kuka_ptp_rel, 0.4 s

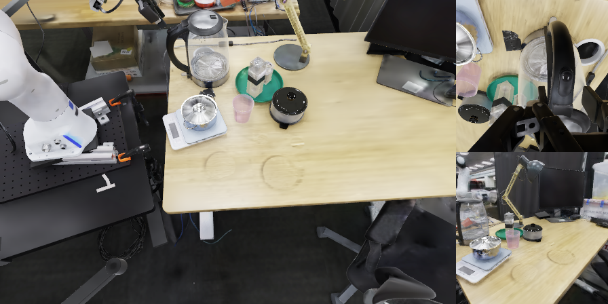R joints 8 -37 17 -167 -5 154 33, 382 129 263, 41 -6 -91, 10 99 -2, 44. Camera 332 -597 760, 15 42 -89, 94 -34 0

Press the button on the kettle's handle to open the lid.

PTP_REL {A1 0.13, A2 -0.22, A3 0.26, A4 -0.11, A5 0.15, A6 -0.20, A7 0.71}
GRIP(43.7)
